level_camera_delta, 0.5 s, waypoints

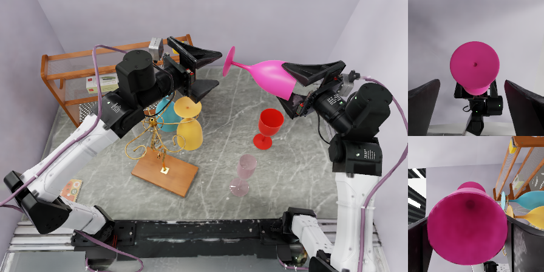R 197 480 443, -51 2 86, 1 100 -2, 82. L 30 481 476, 76 3 65, 3 -100 2, 89. Camera 949, 1 86 51, 100 -2 0

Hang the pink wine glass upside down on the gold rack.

R499500501502499501486 L503497505501498497501
